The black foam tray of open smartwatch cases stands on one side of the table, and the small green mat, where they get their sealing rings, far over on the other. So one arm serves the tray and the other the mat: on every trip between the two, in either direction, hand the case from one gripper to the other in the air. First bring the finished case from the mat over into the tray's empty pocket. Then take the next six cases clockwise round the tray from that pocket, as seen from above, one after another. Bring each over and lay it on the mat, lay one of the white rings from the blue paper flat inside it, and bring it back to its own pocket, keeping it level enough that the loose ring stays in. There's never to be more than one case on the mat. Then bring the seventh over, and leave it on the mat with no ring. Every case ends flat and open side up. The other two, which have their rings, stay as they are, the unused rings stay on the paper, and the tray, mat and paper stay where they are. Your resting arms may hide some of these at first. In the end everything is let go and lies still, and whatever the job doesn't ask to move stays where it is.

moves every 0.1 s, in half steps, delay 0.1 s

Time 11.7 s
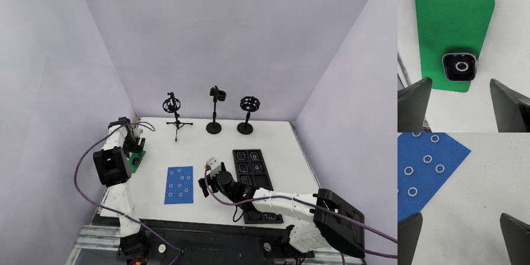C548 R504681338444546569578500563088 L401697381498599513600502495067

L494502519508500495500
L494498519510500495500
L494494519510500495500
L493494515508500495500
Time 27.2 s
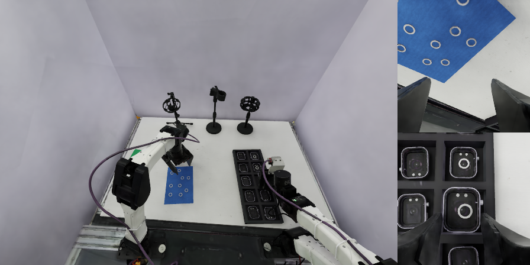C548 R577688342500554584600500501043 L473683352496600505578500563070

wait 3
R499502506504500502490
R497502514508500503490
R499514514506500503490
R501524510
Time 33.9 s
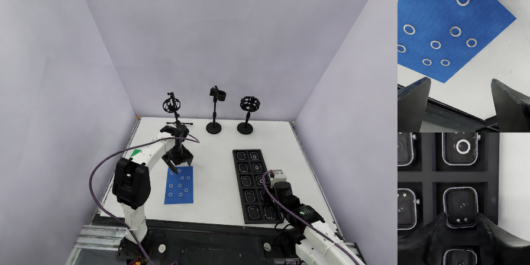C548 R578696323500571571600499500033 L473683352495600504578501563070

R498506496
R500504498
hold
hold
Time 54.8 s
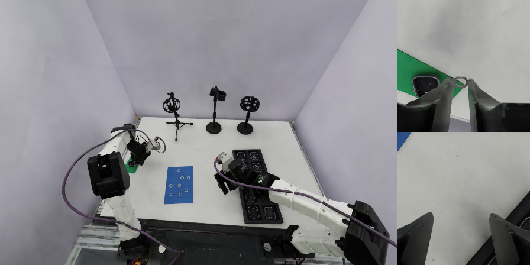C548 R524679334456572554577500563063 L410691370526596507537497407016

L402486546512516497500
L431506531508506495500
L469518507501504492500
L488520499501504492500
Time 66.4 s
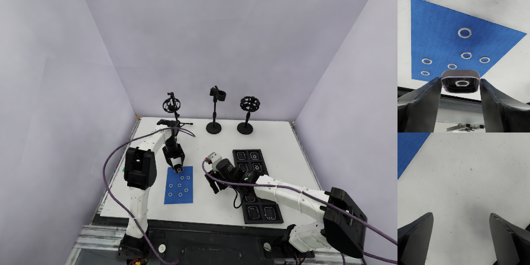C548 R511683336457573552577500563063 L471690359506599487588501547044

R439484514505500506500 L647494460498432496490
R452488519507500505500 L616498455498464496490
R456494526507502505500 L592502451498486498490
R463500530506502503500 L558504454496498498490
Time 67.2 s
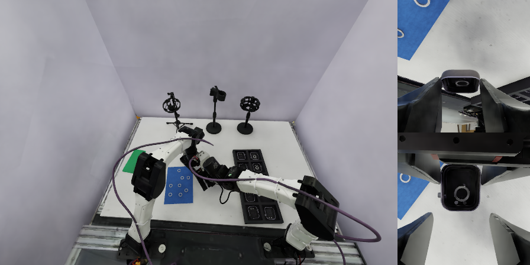C548 R501687341456573552577501564063 L495688348508599488578501562044

R486490519504504502500 L505504489
R488488517 L505506489
R489486513 L505506489
R493488511 L505504489
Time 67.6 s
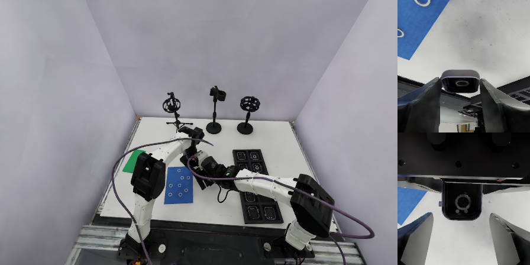C548 R500687342456573552577501564063 L495688348509599488578501563044

R495488511 L505502493
R495488511 L504500496
R495488509
R497492506
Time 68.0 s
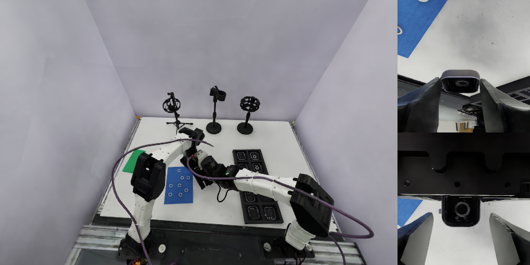C548 R499686343456572553577500564063 L496689347509599487578501563044

hold
hold
R502504498
hold
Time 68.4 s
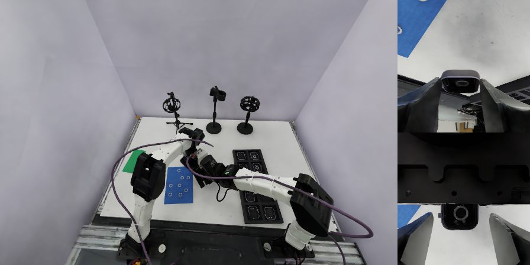C548 R499685344456572554578500563063 L496689347510599487578501563044

hold
hold
R502502500500500500460
R502502498500498500460
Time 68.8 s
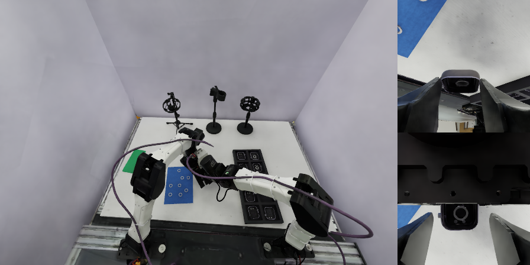C548 R499685344456572554578500563053 L496689347510599487578501563044

R502502498500498500460
R502502498500498500460
R500502498500498500460
R500502498500498500460
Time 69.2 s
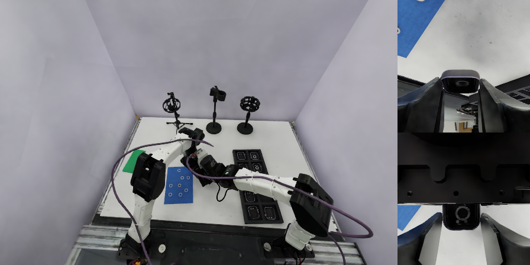C548 R499685344456572554578500563043 L496689347510599488577500563044

L498500500500500502527
L498500500500500502528
L498498500500500502527
hold
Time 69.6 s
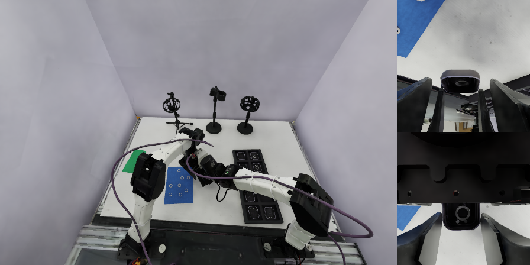C548 R499685344456572554578500563043 L496689347510599488577500563070

R517500484500502500490 L486480503496506504500
R529500471 L472460505494510505500
R572496457500514500490 L442458522498512502500
R602478454502524502490 L413472532502512500500
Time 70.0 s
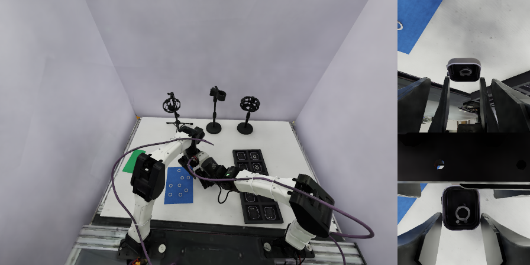C548 R504690340459575552578499563043 L496683348511599489580498560070

R637464457504538502490 L386494529498506502500
R661466462502548500490 L382496523498502502500
R681480461499556494490 L404496509498498504500
R693494457495562490490 L428494501496496504500
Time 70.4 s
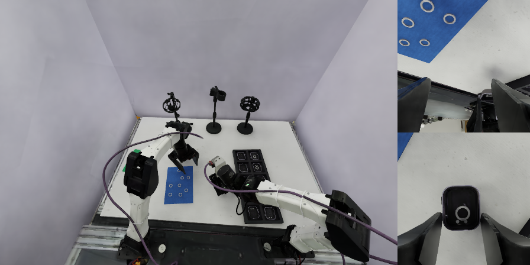C548 R524685332466573560587500549043 L480683353511599488578499562070

R686500448493556487490 L455496496
R679504443491550487490 L474498497
R670502446491546489490 L481502494
R664502450491544491490 L485500493
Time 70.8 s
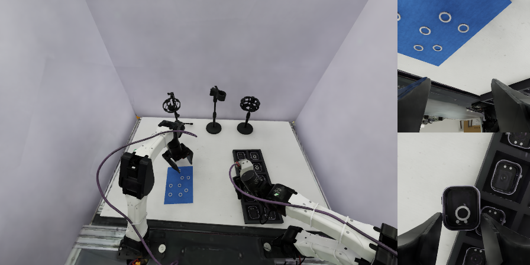C548 R549683326482573565596499527043 L476682353511599488578499563070

R641498466498540496490 L485500493
R620496478502532500490 L485500495
R587512486504522500490 L487500495
R564528492504516500490 L490500497
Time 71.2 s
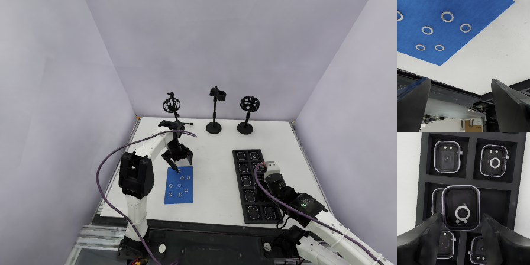C548 R570680324495570572600501505043 L475682353510599487578500563070

R538542494500508498490 L494500499
R524542502
R516530504500502500490
R513522505500500500490
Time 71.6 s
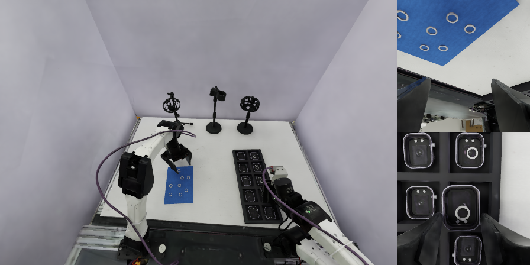C548 R575688322500571571600500500043 L474682352509599487578501563070

R508514503
R508510503500500500490
R506506501
R506504501
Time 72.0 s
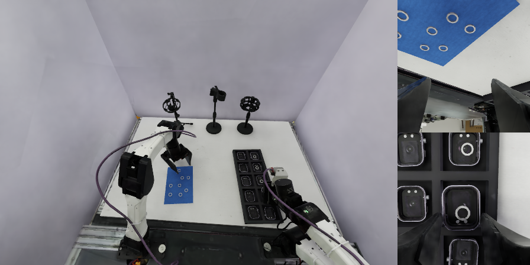C548 R577690322500572570600500500043 L474682352509599487578501563070

hold
hold
hold
hold
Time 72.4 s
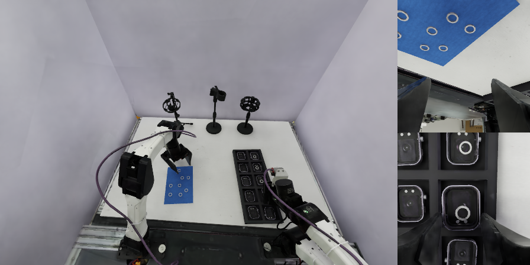C548 R577691322500572570600500500043 L474682352509599487578501563070

hold
hold
hold
hold
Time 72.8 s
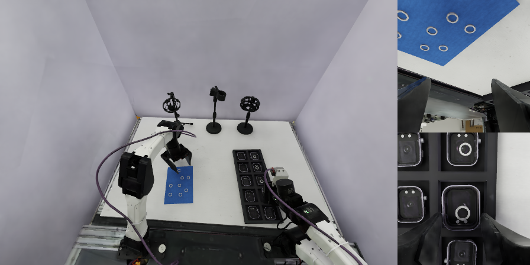C548 R577691323500571570600500500043 L474682352509599487578501563070

hold
hold
hold
hold
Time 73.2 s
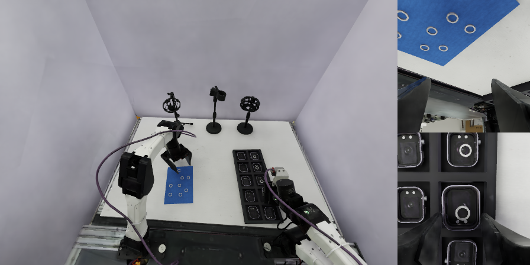C548 R577690323500571571600500500043 L474682352509599487578501563070

R498508504502502500490
R497514512504500502490
R501522506502502500490
R504524500498502500490
R502514498
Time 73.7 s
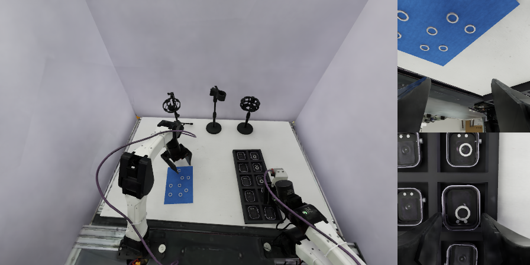C548 R577694323500571571600501500043 L474682352509599487578501563070

R502508500
hold
hold
R498510502
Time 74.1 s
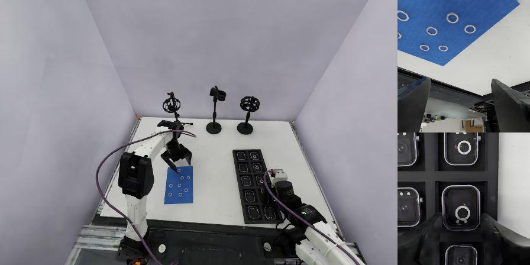C548 R578694323500571571600501499043 L474682352509599487578501563070

R498520504500500500490
R498526502
R498526502
R498516502
